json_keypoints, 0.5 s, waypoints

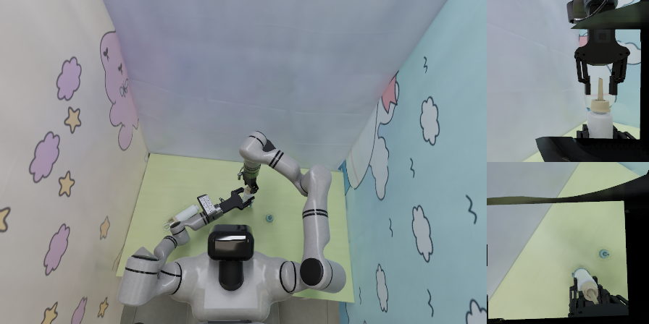R 369 -68 234, 0 0 -100, -86 -50 0, 37. L 370 -66 154, 50 -87 0, -87 -50 -1, 42. Camera -95 -13 1316, 47 -2 -88, -1 -100 2
{"right": {"points": [369.3, -67.5, 354.3, 394.0, -53.2, 234.3, 344.8, -81.9, 234.3]}, "left": {"points": [310.4, 37.7, 154.3, 343.3, -81.8, 154.0, 397.1, -50.9, 154.3]}}

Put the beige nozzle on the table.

{"right": {"points": [369.3, -67.3, 354.6, 377.9, -62.2, 234.6, 360.6, -72.3, 234.6]}, "left": {"points": [310.5, 37.7, 154.5, 361.7, -71.3, 154.2, 379.0, -61.3, 154.3]}}
